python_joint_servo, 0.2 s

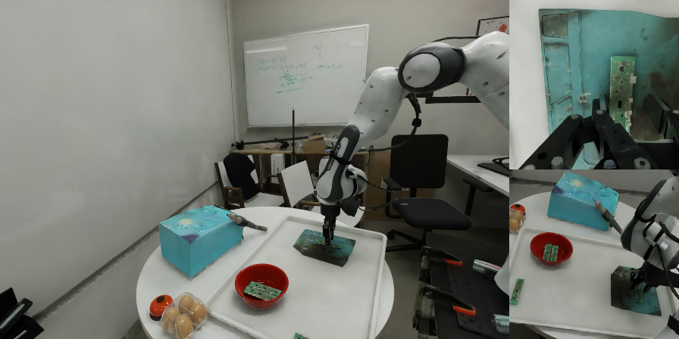R joints -4 40 -10 -123 21 161 -32, 516 -152 36, -1 0 -100, -3 100 0, 45. Camera 302 740 590, 50 -82 -27, -86 -51 -5
arm.servo_j([-0.063, 0.696, -0.176, -2.149, 0.364, 2.812, -0.551])
arm.gripper.move(0.045)

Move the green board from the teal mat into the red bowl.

arm.servo_j([-0.081, 0.744, -0.158, -2.115, 0.374, 2.843, -0.560])
arm.gripper.move(0.044)
